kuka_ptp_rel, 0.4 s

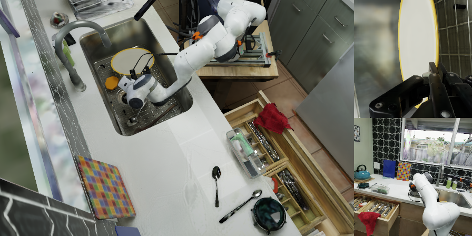R joints -19 64 -44 -84 -14 108 31, 208 -590 132, -85 -16 -50, 48 11 -87, 6. Camera 1115 -334 1382, -45 0 -89, -1 100 0

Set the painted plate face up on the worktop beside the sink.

PTP_REL {A1 0.20, A2 0.18, A3 -0.24, A4 0.01, A5 0.02, A6 -0.11, A7 -0.06}
GRIP(0.0)
